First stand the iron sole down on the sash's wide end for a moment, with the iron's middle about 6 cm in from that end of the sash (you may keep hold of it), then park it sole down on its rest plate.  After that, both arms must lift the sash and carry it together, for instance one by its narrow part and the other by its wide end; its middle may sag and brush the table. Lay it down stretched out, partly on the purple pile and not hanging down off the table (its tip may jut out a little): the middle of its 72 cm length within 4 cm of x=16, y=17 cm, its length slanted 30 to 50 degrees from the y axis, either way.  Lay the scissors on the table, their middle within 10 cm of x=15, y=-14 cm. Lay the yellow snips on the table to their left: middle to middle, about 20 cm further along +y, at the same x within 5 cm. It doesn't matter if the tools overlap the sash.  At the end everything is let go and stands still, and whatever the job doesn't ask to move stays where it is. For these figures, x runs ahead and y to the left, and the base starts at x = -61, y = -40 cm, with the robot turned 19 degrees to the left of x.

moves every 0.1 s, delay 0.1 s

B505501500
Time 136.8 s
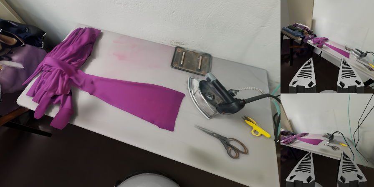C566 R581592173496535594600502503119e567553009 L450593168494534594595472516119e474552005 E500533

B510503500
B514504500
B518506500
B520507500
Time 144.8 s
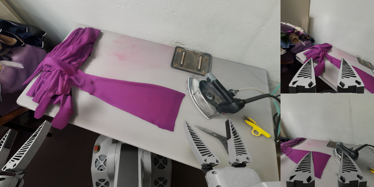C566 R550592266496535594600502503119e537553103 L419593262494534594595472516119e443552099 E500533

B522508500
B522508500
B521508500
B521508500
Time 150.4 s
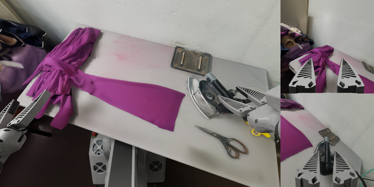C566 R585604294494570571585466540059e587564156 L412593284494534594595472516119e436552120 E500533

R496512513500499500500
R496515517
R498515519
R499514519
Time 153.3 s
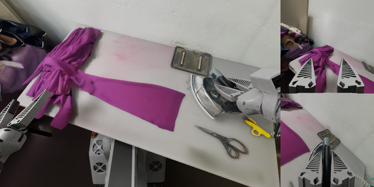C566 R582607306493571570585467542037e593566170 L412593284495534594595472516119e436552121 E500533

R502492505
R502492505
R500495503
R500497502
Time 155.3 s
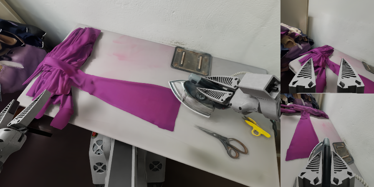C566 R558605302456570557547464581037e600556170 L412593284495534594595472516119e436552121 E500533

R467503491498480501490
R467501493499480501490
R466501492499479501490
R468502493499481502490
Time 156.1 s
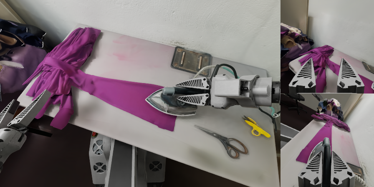C566 R535610296436571530505465594037e606550186 L412593284495534594595472516119e436552121 E500533

R485517497
R490514497
R494513496e495512498
R497508498e494515498
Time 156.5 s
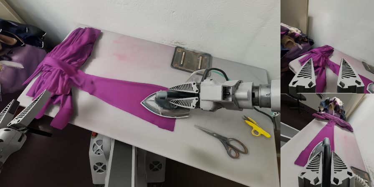C566 R532616295436571529504465594037e606551187 L412593284495534594595472516119e436552121 E500533

R497504499
R498504498
R499504497
R499504497
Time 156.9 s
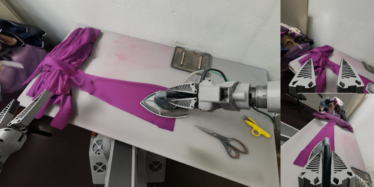C566 R531616296436571530504464593037e605553187 L412593284495534594595472516119e436552121 E500533

R499504497
R499504497
R499504497
R500504497
R500503497
R499503497
R499503497
R500503497
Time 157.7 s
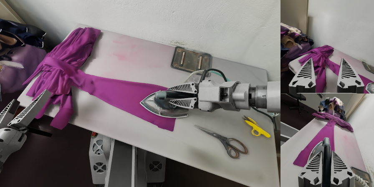C566 R531616296435570530505465593037e605553187 L412593284495534594595472515119e436552121 E500533

R500503497
R500503497
R500503497
R500500497
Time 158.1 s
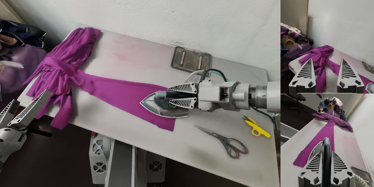C566 R531616296435570530505465594037e605553187 L412593284495534594595472515119e436552121 E500533

R500498497
R500493497
R500487497e498505498
R499478500e498504499
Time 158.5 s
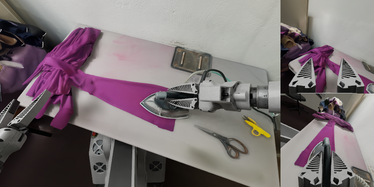C566 R531615294435571528505468595037e605554187 L412593284495534594595472515119e436552121 E500533

R499468505
R499470506
R498477502
R499486502
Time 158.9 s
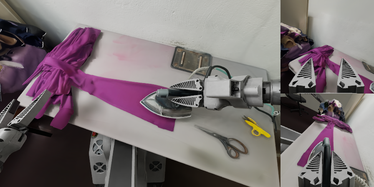C566 R531607294435571528505468594037e605554187 L412593284495534594595472515119e436552121 E500533

R499491503
R500494503
R500494503
R500496502
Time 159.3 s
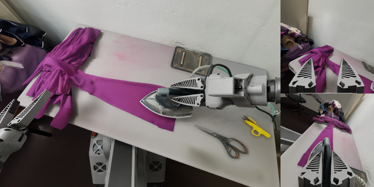C566 R531605294435571529506467594037e605554187 L412593284495534594595472515119e436552121 E500533

R499497502
R499498501
R500498501
hold
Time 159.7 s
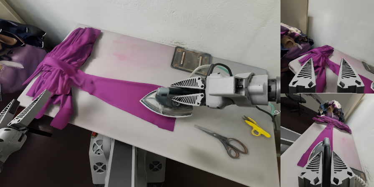C566 R531605295435571529506467594037e605554187 L412593284495534594595472515119e436552121 E500533

hold
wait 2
R502500504501501501490
R505500508501503500490
R512501517500506500490
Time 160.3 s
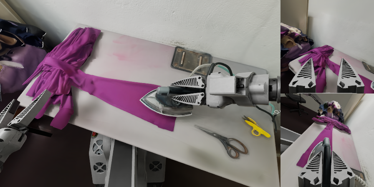C566 R531604296435570531507465593037e605554188 L412593284495534594595472515119e436552121 E500533

R518502523499508500490
R522502528499510500490
R523503529499511499490
R523503529499511499490
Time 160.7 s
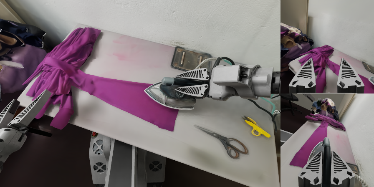C566 R538604307439570538518465592037e605553190 L412593284495534594595472515119e436552121 E500533

R523503529499511500490
R523503529499511500490
R524502529499511499490e498505513
R524501530500511499490e497507514
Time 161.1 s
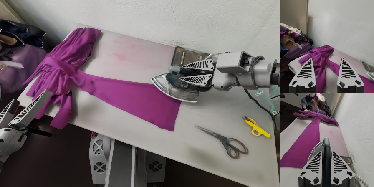C566 R546605317445570546531467589037e605553195 L412593284495534594595472515119e436552121 E500533

R525499532501511499490
R525499532500511499490
R525501530499511499490
R525498531500511499490e496508518
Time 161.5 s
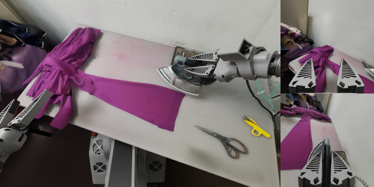C566 R553605329452570553544467584037e605554200 L412593284495534594595472516119e436552121 E500533

R526498532501511499490e493513519
R525496532501511500490
R525495533501511499490
R527497532500511499490
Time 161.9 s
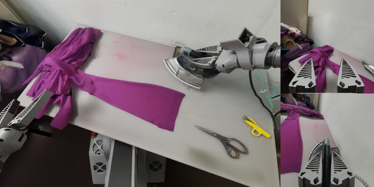C566 R561606341460570559555467577037e603557207 L412593284495534594595472516119e436552121 E500533

R526495532500511499490e492509524
R527495533501511499490e490511524
R524496532501510499490
R521502528501507499490
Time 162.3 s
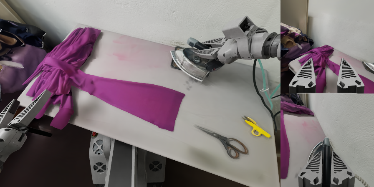C566 R568607352468571563564467569037e600559215 L412593284495534594595472515119e436552121 E500533

R523505527501506499490
R518509521501503499490
R512510516
R507509509
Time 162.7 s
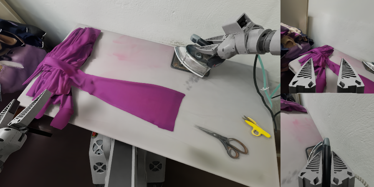C566 R574611360471570565568467566037e597561221 L412593284495534594595472516119e436552121 E500533

R504510504
R502507501
R503506501
R504504500
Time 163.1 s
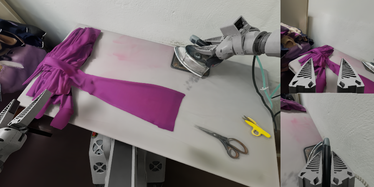C566 R575613361471570565568467566037e596562222 L412593284495534594595472516119e436552121 E500533

R504504499
R504504499500500499524
R504504499500500499524
R504504499499501499523
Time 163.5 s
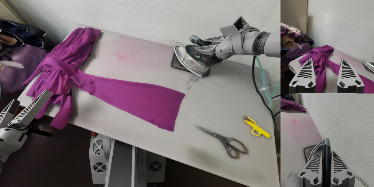C566 R574611362471569567567465565055e596562222 L412593284495534594595472516119e436552121 E500533

R505509495498501499505
R504508495
R502506496
R501503498
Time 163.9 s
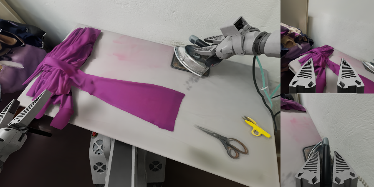C566 R575613362471569566567466565059e596562221 L412593284495534594595472516119e436552121 E500533

R502495495
R504487492
R506473486
R507466481
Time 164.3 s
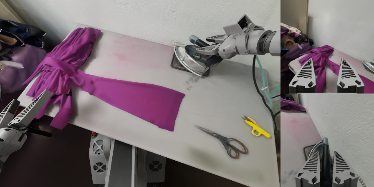C566 R577607359472569566568466565059e598560220 L412593284495534594595472516119e436552121 E500533

R505473482
R503483485e504496493
R501492491e500501498
R499499497
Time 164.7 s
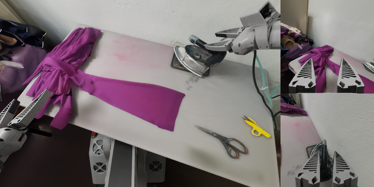C566 R579599354472570566567465565059e601557217 L412593284495534594595472516119e436552121 E500533

hold
hold
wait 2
R498499496500501500500 L502501501500503501500
R496499493500502501500 L503502502499505502500
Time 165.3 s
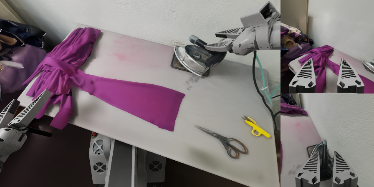C566 R579599354472570566568466565059e601558215 L412593284495534594595473514119e433553121 E500533

R491501486500505502500 L508504505498510504500e460511504
R488503480500507503500 L511504507498515506500e446514508
R484506474500508504500 L514505509498518509500
R484507473500508504500 L516506510497519508500
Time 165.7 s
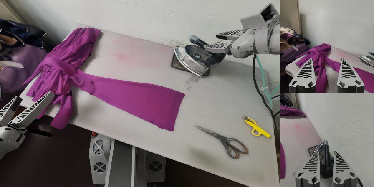C566 R576597348476568570574466558059e599561211 L415595286509537592598481499119e419557124 E500533

R483508472499508504500 L515505510497519508500
R483506473499508504500 L514505510498519508500
R484504474500508504500 L514506510498519508500
R485505474501508504500 L513507509497519509500e445502533
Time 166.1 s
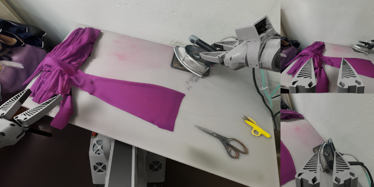C566 R571598338482567572582470549059e594570203 L420598290528543586596491474119e400562133 E500533

R485509475501509505500 L512508509497519509500e445497536
R485512475500509505500 L512510509497519509500
R485512476500509505500 L511511509497518509492
R486512477501510505500 L510511509498518509492
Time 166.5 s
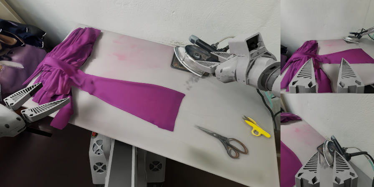C566 R566602329487565575589474537059e586579197 L425602293543551574587499450115e381561147 E500533

R486514477501510505496 L509512509498519509488
R485515476500509505500e485509475 L510511509498519509493
R487515476500509504495e488505474 L509511510498518509489
R492514477501510503500 L509511510498518509493
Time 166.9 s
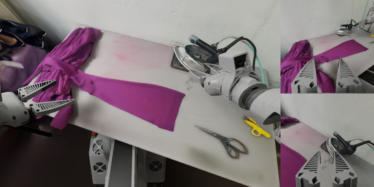C566 R561607320494564577595479524055e576585188 L430608296554560559571505430099e366554164 E500533

R487514476501510504500 L508510511498519510489
R484514476501509505500e471509472 L508509512498519510493
R485514476500509505494e475504470 L507508513499518510489
R486513477501509505494 L506507513499518510493
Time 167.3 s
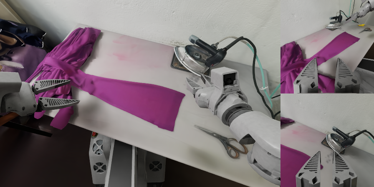C566 R557613311502563578598484511051e566588177 L435614298560569541550508414084e358545184 E500533

R486512478501509504495 L505506514499518509489
R487513477501510504500 L504504516500518509493
R487512478501510505500e485490464 L504501518500518509488
R488512477501510505500e491486464 L503497523501518509492e508499551
